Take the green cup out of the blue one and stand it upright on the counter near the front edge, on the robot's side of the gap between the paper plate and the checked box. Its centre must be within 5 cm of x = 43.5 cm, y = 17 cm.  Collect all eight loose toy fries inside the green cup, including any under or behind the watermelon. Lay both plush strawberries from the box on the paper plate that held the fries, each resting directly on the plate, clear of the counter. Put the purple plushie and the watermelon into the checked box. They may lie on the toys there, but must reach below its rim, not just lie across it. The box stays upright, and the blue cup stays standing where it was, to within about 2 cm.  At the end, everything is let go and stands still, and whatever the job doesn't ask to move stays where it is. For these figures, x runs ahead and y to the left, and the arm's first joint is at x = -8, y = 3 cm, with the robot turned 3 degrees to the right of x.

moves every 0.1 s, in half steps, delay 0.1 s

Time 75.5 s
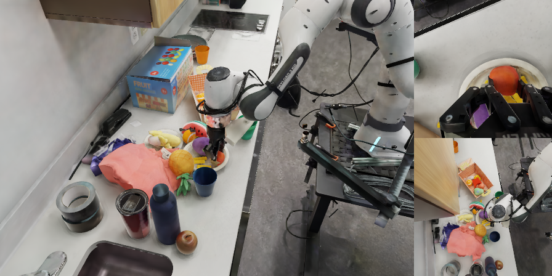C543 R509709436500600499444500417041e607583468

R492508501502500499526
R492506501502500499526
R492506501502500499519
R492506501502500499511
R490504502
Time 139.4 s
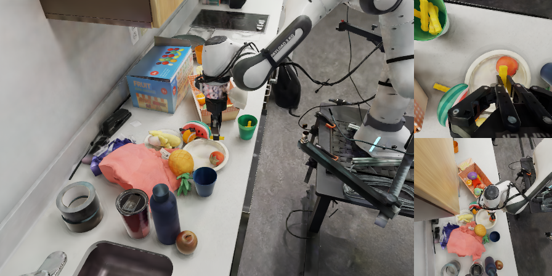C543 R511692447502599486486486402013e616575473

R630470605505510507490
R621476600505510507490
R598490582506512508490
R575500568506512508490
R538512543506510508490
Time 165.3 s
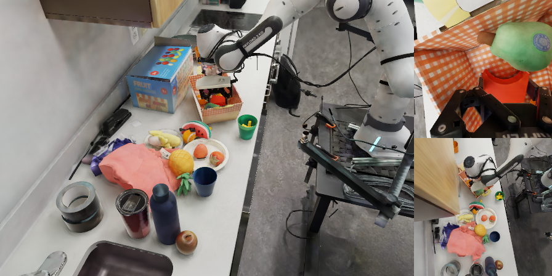C543 R513708514514599499402514510071e607587490

hold
R495502504498490501490
R487500510499480503490
R482502514499472503490
R478504514498470505490
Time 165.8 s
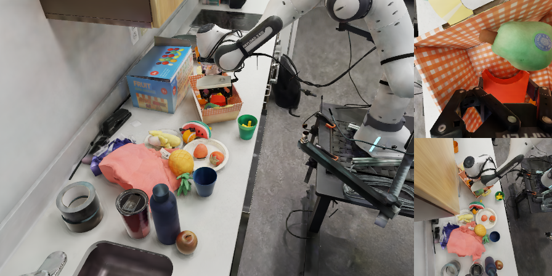C543 R512707514514599500401514506071e608587490

R481506510497476503490
R483510507497484503490
R486512504496490502490
R488514503496494502490
R487514501496494502514
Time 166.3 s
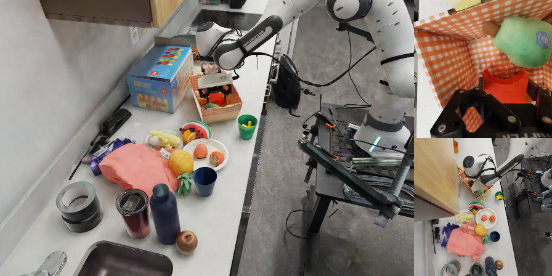C543 R511706516513599502401513497071e607587490

R489516500496494502510
R489514500496496502510
R491510499
R494506501
R496500500
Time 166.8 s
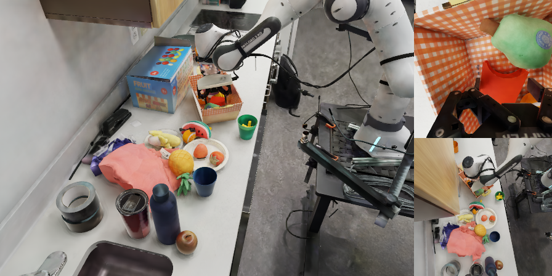C543 R510708516513599501401513495081e606589491

hold
hold
hold
hold
hold
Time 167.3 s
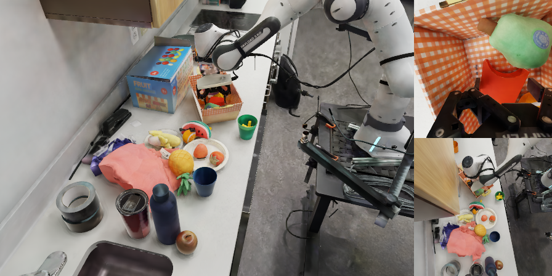C543 R509708516513599500401513494081e606589492

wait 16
R504496500
R506496499
R510480498
R515464496
R514434487509488507500
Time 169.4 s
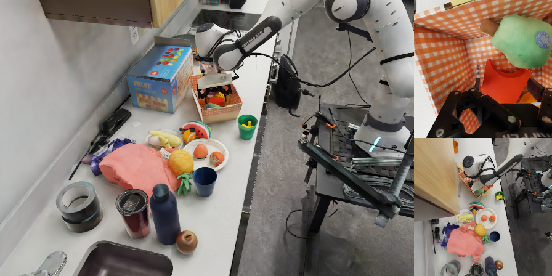C543 R510707516512599500401512494081e608587491

R515410478519474514500
R507396440528458521500
R504392403534446524500
R502406367534446524505
R502422347534450523505
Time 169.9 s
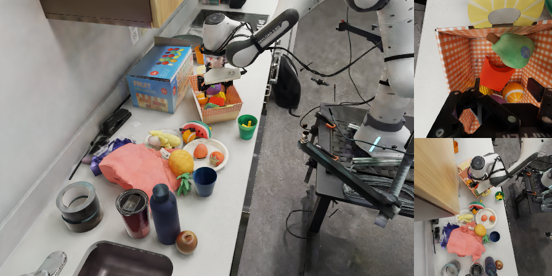C543 R508691508499599516403503476081e616576483

R499444340533454521505
R492460340531454522500
R486486351534450524500
R481508364535448526500
R484540396535448526500
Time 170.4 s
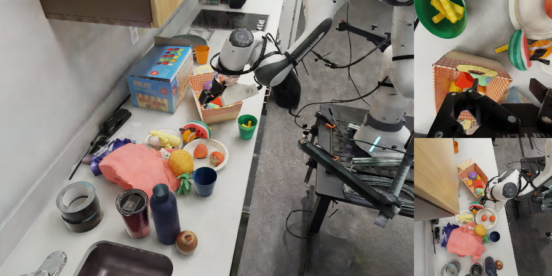C543 R506681477476591534416498445086e626568471

R486564426533450527500
R488568462527460521500
R486568482520470516500
R480544493510482509500
R475524498506490504500
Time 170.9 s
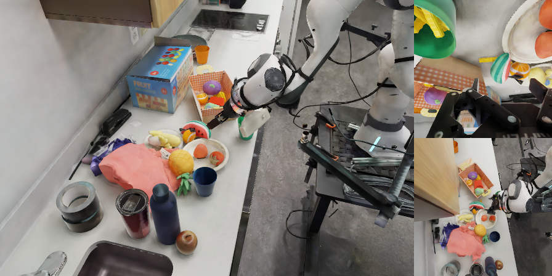C543 R507691465453578540435500424086e625569466

R474508496
R474502496
R473500494
R474500496
R474502496
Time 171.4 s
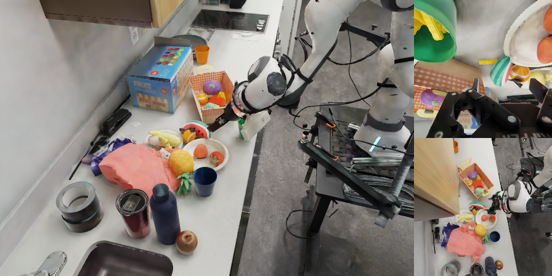C543 R507692465451578540437501422086e623569466

R480506498
R487506499
R493506499
hold
hold
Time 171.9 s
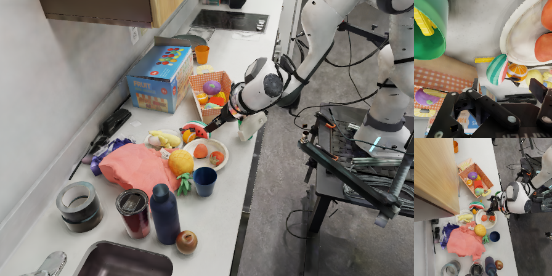C543 R504693465450577540438501422086e621571466

R503496501
R503496501
R503496501
R503496501
R503496501
R503496501
R503496501
R503496501
R503496501
R503496501
R503498501
R504498500
R505500502
R505500502
R505500502
R505500502
R502518510500500500477
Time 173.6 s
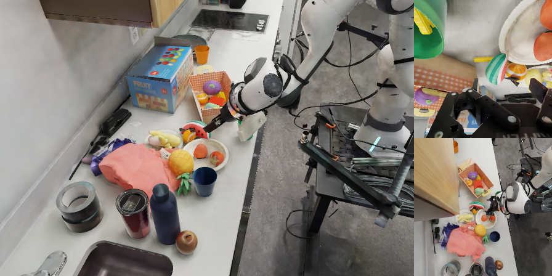C543 R503693464450577540438500422086e621571466

R499534518500500500477
R488546523500500500479
R477554523497500499489
R477546512
R473534503
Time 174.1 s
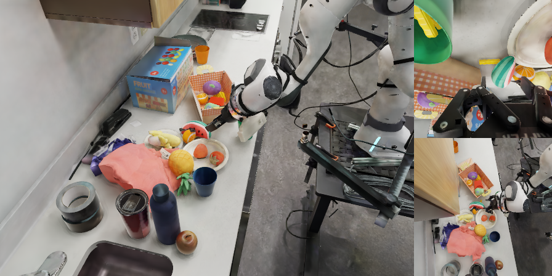C543 R504697468451576542437501423063e620572466

R474522496
R475516493
R478514494
R480514493
R478522499
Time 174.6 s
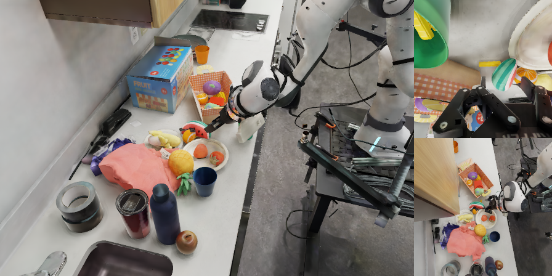C543 R503699469451577541437501422063e618573466

R478526505
R478528509
R480528513
R480526513
R480526513
